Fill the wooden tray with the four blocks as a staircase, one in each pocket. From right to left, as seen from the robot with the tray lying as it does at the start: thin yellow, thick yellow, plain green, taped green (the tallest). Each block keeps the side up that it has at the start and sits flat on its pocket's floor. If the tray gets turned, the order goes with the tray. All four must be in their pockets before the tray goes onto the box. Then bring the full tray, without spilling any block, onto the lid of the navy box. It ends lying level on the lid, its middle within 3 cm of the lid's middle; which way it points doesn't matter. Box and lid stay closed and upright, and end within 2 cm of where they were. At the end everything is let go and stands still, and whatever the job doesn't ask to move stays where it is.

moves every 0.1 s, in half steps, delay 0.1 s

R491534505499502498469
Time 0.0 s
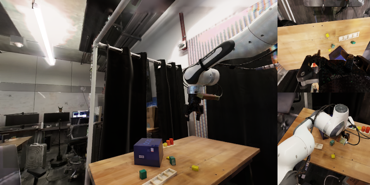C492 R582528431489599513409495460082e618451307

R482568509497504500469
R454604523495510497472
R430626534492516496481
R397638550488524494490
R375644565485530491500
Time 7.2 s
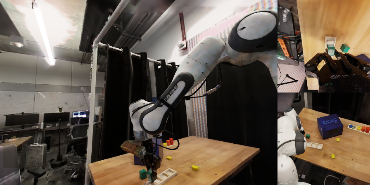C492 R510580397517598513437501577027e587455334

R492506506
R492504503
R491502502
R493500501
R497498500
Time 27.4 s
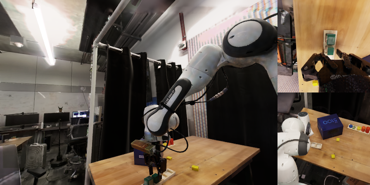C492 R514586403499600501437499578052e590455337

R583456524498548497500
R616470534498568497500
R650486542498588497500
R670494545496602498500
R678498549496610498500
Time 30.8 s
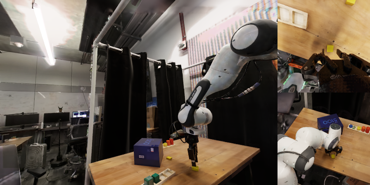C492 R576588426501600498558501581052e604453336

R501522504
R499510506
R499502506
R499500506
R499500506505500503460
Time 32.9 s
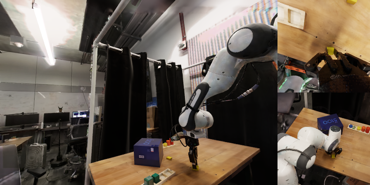C492 R574588427499600500553500585027e603453336

R402444465499432498490
R367462457499408498490
R345478451499390498490
R334486450498382497490
R329490454498378497490
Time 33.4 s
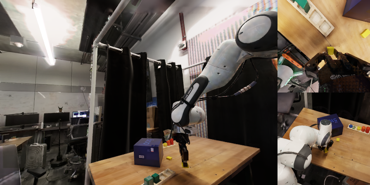C492 R552583418499600501501499600027e602452332

R342492464498388497490
R358496471496398495490
R391504484496422495490
R417508494498442494490
R448516505498466494490
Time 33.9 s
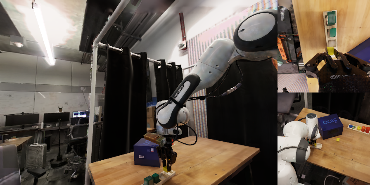C492 R529582409498600500444499583027e596453334

R469522509499480496490
R480520513499490496490
R484516515500494497490
R481508518
R481502518
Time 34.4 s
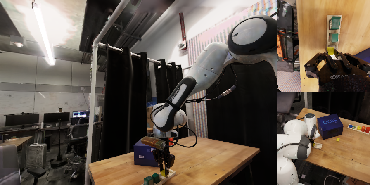C492 R527586408499600498438501578027e594454336

R482500519
R482500519
R482500519
R484500515
R487502510
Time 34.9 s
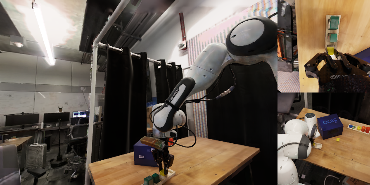C492 R525586410499600499437500578027e593455337

R492502503
hold
hold
R503498498
R503498498
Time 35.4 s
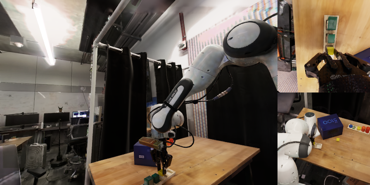C492 R524586411500600500436500577027e592455339

R503498498
R503498498
R503498498
R503498498
R503498498
R503498498
R503498498
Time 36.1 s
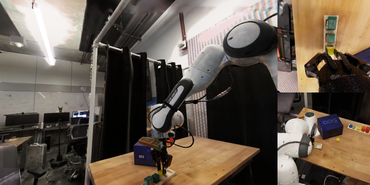C492 R524586411500600500437500578027e592455338

R503498498
R503498498
R503498498
R503498498
R503498498
R503498498
R503498498
R503500498
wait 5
R500500497
R498500494
R498504494
R499506496
R499514498
R500518500
R498522501
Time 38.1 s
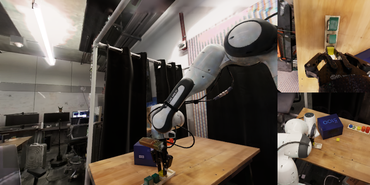C492 R525587409500600499437501577027e592455338

R495524504
R493520508
R490516510
R489512511
R489512511
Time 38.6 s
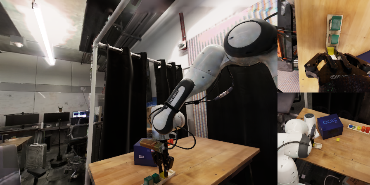C492 R526588408501600499437502577027e592455338

R489512511
R489512511
R489512511
R490512510
R491512507
R494512505
R495508504
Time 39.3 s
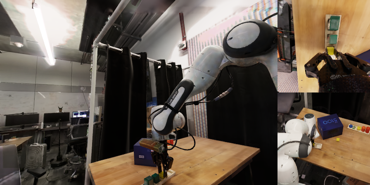C492 R525590409500600500437500578027e591455339

hold
R497496502
R498496501
R498496501
R500496500
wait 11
R502498499499498498516
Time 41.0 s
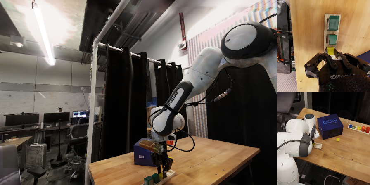C492 R524590410500600500437500578027e591456340

R502498499499498498516
R502498499499500498516
R500498500500500500510
hold
hold
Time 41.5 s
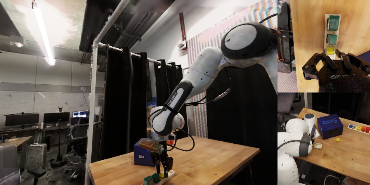C492 R524590410500600500437500577043e591456339

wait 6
R502488499500500500509
R502476499500498500509
R508440514501486502507
R514408527504474502500
R530376561507446505500
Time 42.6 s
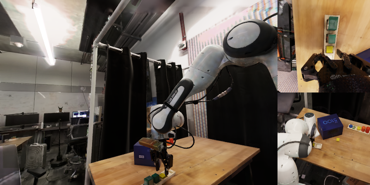C492 R524584411500600501434500575052e593455337

R546358588509424505500
R560370613512404506500
R548414590509422505500
R546438594509414505500
R526468566505432503500
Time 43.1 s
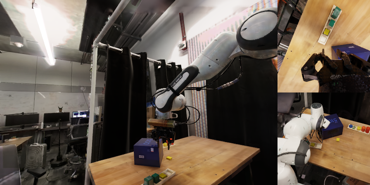C492 R534561429496600509407493536052e600452332

R530488583508418501500
R523502568507434502500
R528514590510422503500
R517518580508436504500
R525540603515422503500
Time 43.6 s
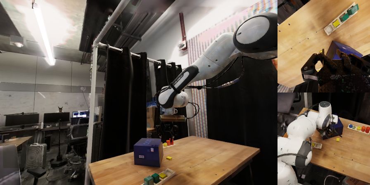C492 R541557440493599511401494491052e600453335

R515542584512440503500
R523558601517428502500
R514550583514442502500
R518574588515440503500
R520596591517438502500
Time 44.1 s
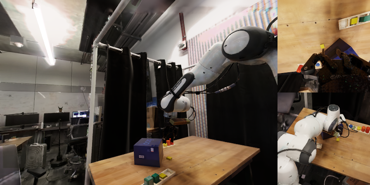C492 R547564453489598515412497453052e598456343

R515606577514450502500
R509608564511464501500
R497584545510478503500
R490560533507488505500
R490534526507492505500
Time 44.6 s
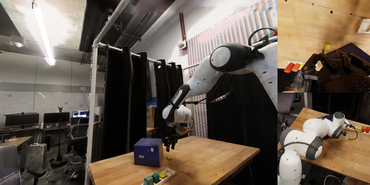C492 R550580461486598516424500435052e595460353

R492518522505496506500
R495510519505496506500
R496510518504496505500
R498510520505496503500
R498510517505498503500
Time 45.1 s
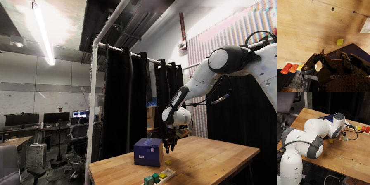C492 R549581462485597517425500434052e595461355

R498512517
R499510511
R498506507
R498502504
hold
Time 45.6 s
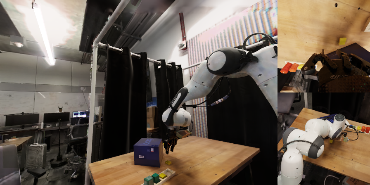C492 R549583464484597519425500434052e594462356

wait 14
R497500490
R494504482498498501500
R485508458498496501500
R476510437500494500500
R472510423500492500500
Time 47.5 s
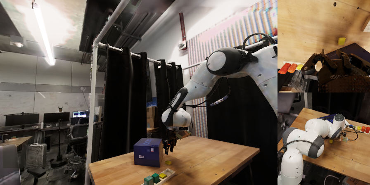C492 R546584460484597517426500432052e594462355

R471508414502492499500
R476512427
R484516444
R491526466
R495532484
